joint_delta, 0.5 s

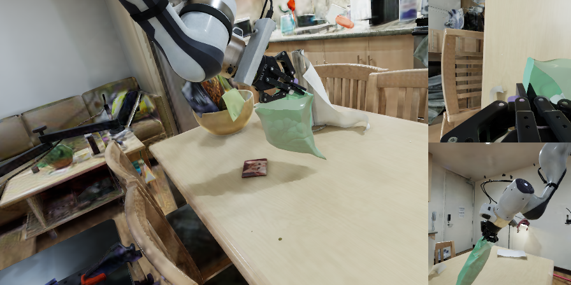R joints 3 30 15 -112 -104 146 19, 699 150 256, 72 -28 -63, -66 -3 -75, 5. Camera 239 -387 468, 34 85 -39, 86 -45 -24

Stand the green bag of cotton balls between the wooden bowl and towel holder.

R538624528690580573132495
